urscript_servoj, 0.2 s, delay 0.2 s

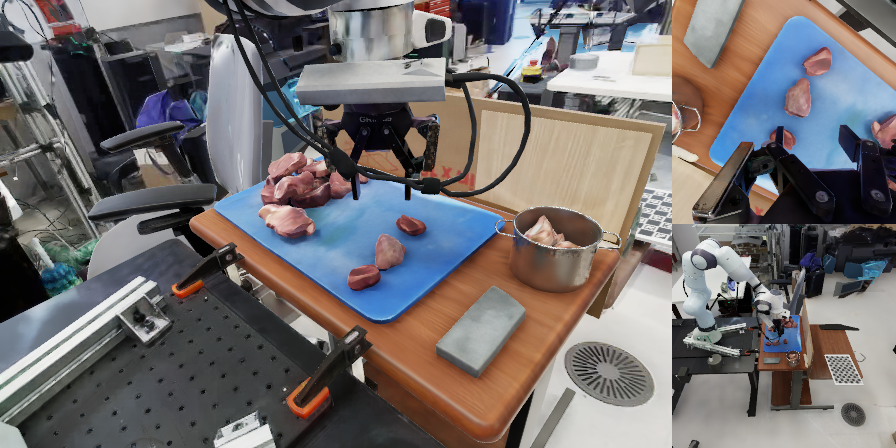R joints -5 12 1 -137 -1 150 -38, 503 -30 105, 0 0 -100, -58 82 1, 63. Camera 169 -349 358, 52 66 -54, 73 -67 -11
servoj([-0.0891, 0.2081, 0.0261, -2.3901, -0.0206, 2.6140, -0.6641])
rq_move(70)

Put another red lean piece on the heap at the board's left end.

servoj([-0.0889, 0.2735, 0.0037, -2.4010, -0.0335, 2.6896, -0.6090])
rq_move(69)
